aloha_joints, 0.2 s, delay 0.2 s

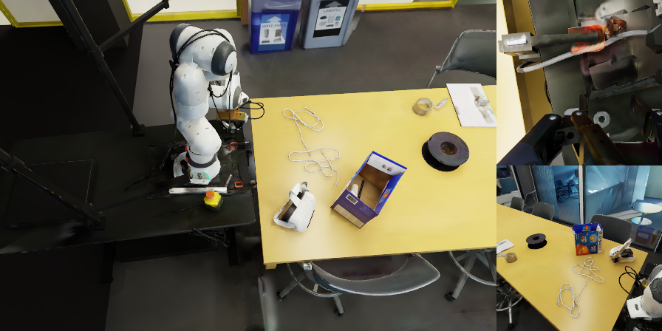R joints 32 5 23 -170 -23 159 -3, 133 204 77, -5 -26 -96, -99 17 0, 43. Camera 148 -702 1449, 4 45 -89, 100 -8 0
[0.566, 0.084, 0.396, -2.960, -0.401, 2.769, -0.047, 0.51]

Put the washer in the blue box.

[0.570, 0.131, 0.381, -2.927, -0.442, 2.808, 0.001, 0.50]
